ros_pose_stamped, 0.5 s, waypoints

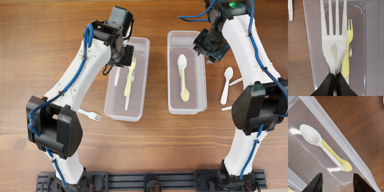R 401 -187 158, 1 5 -100, -64 -77 -5, 35. L 392 100 158, 23 -5 -97, -18 -98 0, 6. Camera 22 28 908, 31 -1 -95, -2 -100 0
right_pose: {position: {x: 0.4014, y: -0.1866, z: 0.1577}, orientation: {x: -0.940, y: 0.340, z: 0.002, w: 0.026}}
right_gripper: {position: 0.0352}
left_pose: {position: {x: 0.3924, y: 0.1001, z: 0.1583}, orientation: {x: 0.989, y: -0.090, z: 0.120, w: 0.013}}
left_gripper: {position: 0.0059}

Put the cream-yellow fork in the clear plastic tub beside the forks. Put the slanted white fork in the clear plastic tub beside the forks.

right_pose: {position: {x: 0.3945, y: -0.3578, z: 0.1177}, orientation: {x: -0.867, y: 0.497, z: 0.011, w: 0.001}}
right_gripper: {position: 0.0359}
left_pose: {position: {x: 0.3695, y: 0.0712, z: 0.1459}, orientation: {x: 0.992, y: -0.063, z: 0.110, w: 0.001}}
left_gripper: {position: 0.0000}
